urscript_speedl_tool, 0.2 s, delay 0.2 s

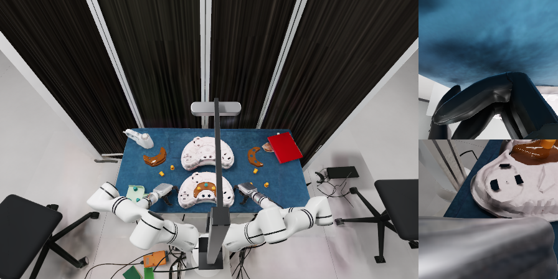R 197 1266 449, -57 78 -28, -39 4 92, 74, tips -19 82 133, -29 141 144, -35 81 101, -52 80 94, -58 82 63. L -185 1265 439, 62 73 -27, 36 4 93, 73, tips 12 78 138, 23 138 149, 29 81 92, 42 77 76, 60 72 74. Camera 1278, 2 83 56, 100 -2 0

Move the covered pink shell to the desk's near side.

speedl(in_tool([-0.029, -0.014, -0.022, -0.02, -0.04, 0.06]), a=5) # right
rq_move(56) # right
set_thumb([0.000, 0.000, 0.000]) # right
set_index([0.000, 0.000, 0.000]) # right
set_middle([0.000, 0.000, 0.000]) # right
set_ring([0.000, 0.000, 0.000]) # right
set_little([0.000, 0.000, 0.000]) # right
speedl(in_tool([0.027, -0.014, -0.023, 0.00, 0.04, -0.01]), a=5) # left
rq_move(49) # left
set_thumb([0.000, 0.000, 0.000]) # left
set_index([0.000, 0.000, 0.000]) # left
set_middle([0.000, 0.000, 0.000]) # left
set_ring([0.000, 0.000, 0.000]) # left
set_little([0.000, 0.000, 0.000]) # left
